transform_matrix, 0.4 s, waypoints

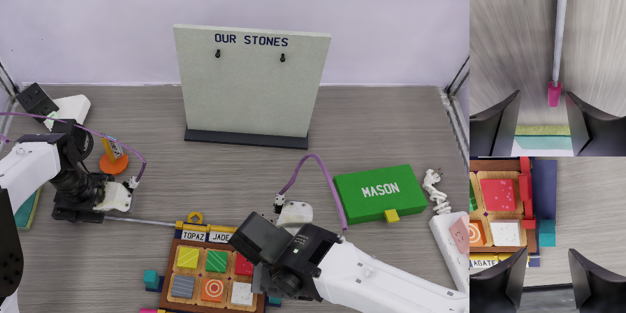R 213 -83 91, 37 -4 -93, -13 -99 0, 47. L 398 330 18, 4 -8 -100, -99 12 -5, 50. Camera -11 2 861, 54 -1 -84, -1 -100 1
right matrix: 0.921 -0.127 0.369 0.213 -0.119 -0.992 -0.044 -0.083 0.372 -0.004 -0.928 0.091; gripper: 0.047
left matrix: -0.121 -0.992 0.036 0.398 -0.990 0.118 -0.083 0.330 0.078 -0.045 -0.996 0.018; gripper: 0.050

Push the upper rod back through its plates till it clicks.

right matrix: 0.921 -0.126 0.369 0.213 -0.118 -0.992 -0.042 -0.083 0.371 -0.005 -0.929 0.091; gripper: 0.048
left matrix: -0.119 -0.993 0.001 0.389 -0.990 0.119 -0.072 0.331 0.072 -0.010 -0.997 0.016
